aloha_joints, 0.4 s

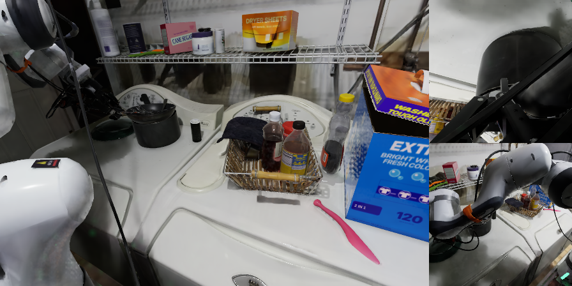R joints 49 35 2 -81 -36 93 120, 514 391 129, 23 -59 -78, 86 49 -11, 39. Camera -17 -358 452, 74 44 -51, 47 -88 -7
[0.852, 0.608, 0.038, -1.420, -0.625, 1.630, 2.096, 0.45]

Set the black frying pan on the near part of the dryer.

[0.888, 0.478, 0.036, -1.495, -0.662, 1.603, 2.135, 0.00]
